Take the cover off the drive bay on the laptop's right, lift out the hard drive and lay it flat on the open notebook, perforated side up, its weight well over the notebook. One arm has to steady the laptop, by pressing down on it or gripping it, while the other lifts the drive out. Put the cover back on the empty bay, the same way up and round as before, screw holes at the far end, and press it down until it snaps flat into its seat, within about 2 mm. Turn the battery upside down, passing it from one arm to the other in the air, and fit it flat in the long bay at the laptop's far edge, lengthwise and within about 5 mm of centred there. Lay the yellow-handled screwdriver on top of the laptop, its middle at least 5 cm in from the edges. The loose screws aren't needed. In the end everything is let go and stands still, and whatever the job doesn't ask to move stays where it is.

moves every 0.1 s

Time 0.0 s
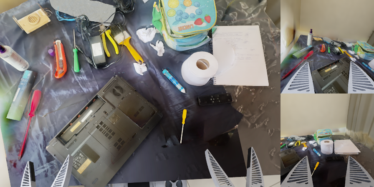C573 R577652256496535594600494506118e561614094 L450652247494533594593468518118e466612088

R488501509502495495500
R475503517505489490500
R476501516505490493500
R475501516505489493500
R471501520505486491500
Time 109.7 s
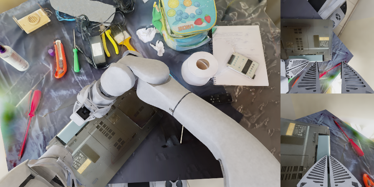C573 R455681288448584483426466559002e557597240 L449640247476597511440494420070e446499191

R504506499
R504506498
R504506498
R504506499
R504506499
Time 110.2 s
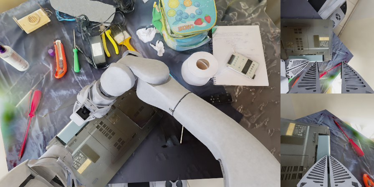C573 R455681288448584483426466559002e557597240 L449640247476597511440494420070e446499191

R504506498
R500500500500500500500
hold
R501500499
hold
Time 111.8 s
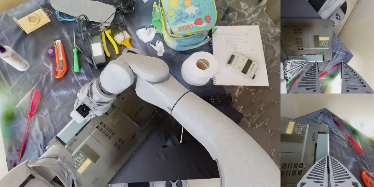C573 R455680290449585484426467559002e554597239 L449640247476597511440494420070e446499191

R491495500
R492497500
R492497501
R492498499
R494499496
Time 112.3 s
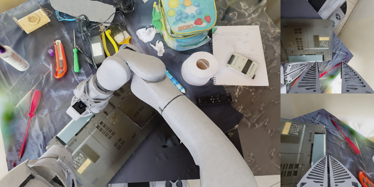C573 R453679292449584484427467559002e546600236 L449640247476597511440494420070e446499191

R497500496
R498499497
R498499497
R498499497
R499500498
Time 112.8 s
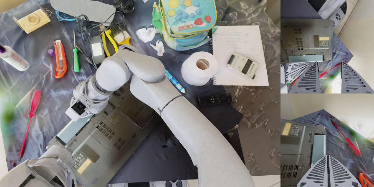C573 R452679291449584483426467559002e545600235 L449640247476597511440494420070e446499191

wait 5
R500501500
R501503499
R501504499
R502504500
R503505500
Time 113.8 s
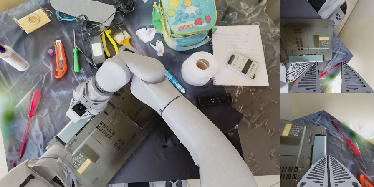C573 R452679290448583483426466558002e546600236 L449640247476597511440494420070e446499191

R504507500
R505507501
R506507502
R506507502
R505507501
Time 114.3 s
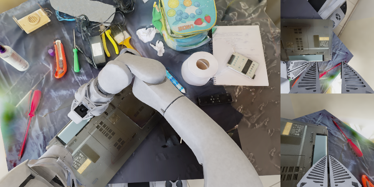C573 R452681289448583482426466558002e549600236 L449640247476597511440494420070e446499191

R504507501
R505507501
R505506501
R505507500
R505507501
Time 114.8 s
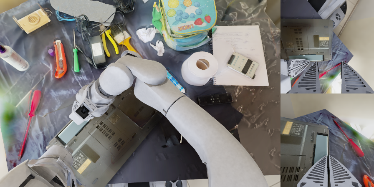C573 R453682289447583483426465558002e551601237 L449640247476597511440494420070e446499191

R505507501
R505507501
R505507501
R505507501
R505507501
R505507501
R505507501
R505507501
R500500500500500500500
hold
R501500500
R501499500
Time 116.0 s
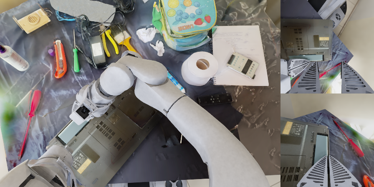C573 R453682289447583483426465558002e551601237 L449640247476597511440494420070e446499191

hold
R502500503
R502501503
R502501502
hold
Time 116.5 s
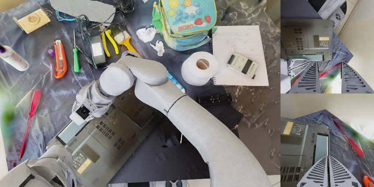C573 R453682289447583482426465558002e552600238 L449640247476597511440494420070e446499191

hold
hold
hold
R503489501
R506477501500499498500
R520479502501496494500
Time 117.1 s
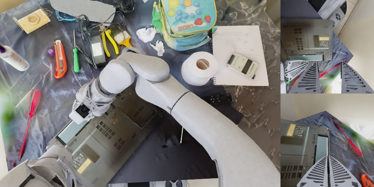C573 R455678289449584482425467557002e555596240 L449640247476597511440494420070e446499191

R531486501502494492500
R537490501503493491500e513482507
R524494501502495494500
R524495501502495494534
R531494499502494492534
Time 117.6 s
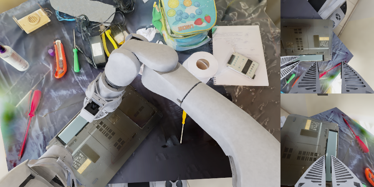C573 R469674289462590481417476550024e559590242 L449640247476597511440494420070e446499191

R538493500503493490520
R524495501502495494500
R525495501502495494500
R533496500502493492500e510480503
R539494500503492491500e513476504
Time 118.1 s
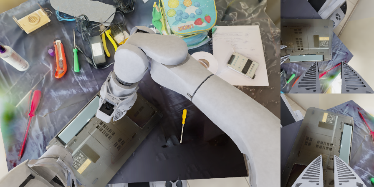C573 R485673290477595481410486541035e563583244 L449640247476597511440494420070e446499191

R521491502503495495500
R523494501503495495500
R533497500503494493500
R539496501503494492500
R525496500502496495500e508480500
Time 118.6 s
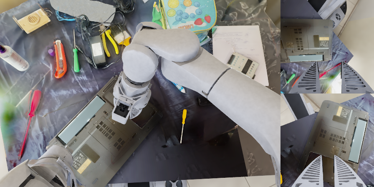C573 R499671291488598484406494533035e569575245 L449640247476597511440494420070e446499191

R526497500502495495500e508476500
R529495500504494494500
R533495500504493493500
R524496501503496495500
R525499500503496496500
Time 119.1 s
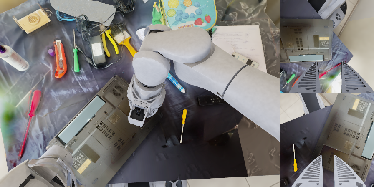C573 R512670291499599489403502525035e574565244 L449640247476597511440494420070e446499191

R532501500504495495500
R539501501504495494500e514473494
R524499501503497496500e506478495
R520498499504496497500
R527503498505495497500
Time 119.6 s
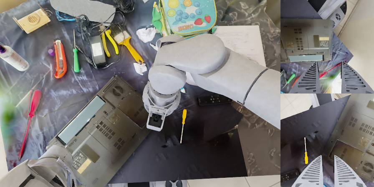C573 R527671292506600496402507519035e580555242 L449640247476597511440494420070e446499191

R539505500505496496500
R524502501503498498500
R523505501504498499500
R529511500506497500500
R533512499506498500500
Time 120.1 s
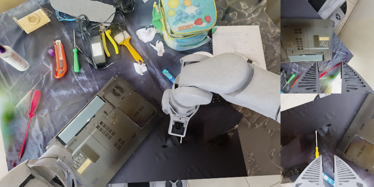C573 R541675292509599505401508515035e589549238 L449640247476597511440494420070e446499191

R521506500505499500500
R516507500504499501500
R515509500504499502500
R515510499504500502500
R511508500504500502500
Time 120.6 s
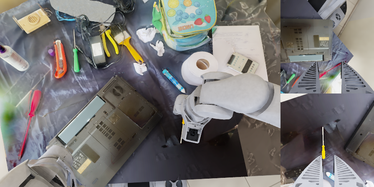C573 R549679293506599512401504515035e597547235 L449640247476597511440494420070e446499191

R509506500503499501500
R507505500
R506504500502499501500e510504496
R506504500e511504496
R504504499
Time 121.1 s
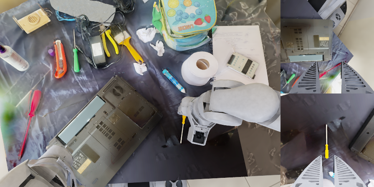C573 R553681293504599515401502514035e602547233 L449640247476597511440494420070e446499191

R503505499501500501500
R504505498502500501500
R503504498
hold
hold
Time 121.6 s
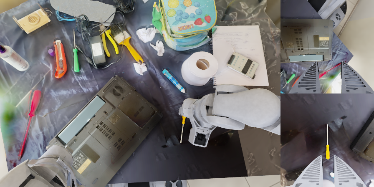C573 R554682293503599517401501515035e604548232 L449640247476597511440494420070e446499191

hold
hold
R500502500
R500505500
R500507500500499500500
R501506500
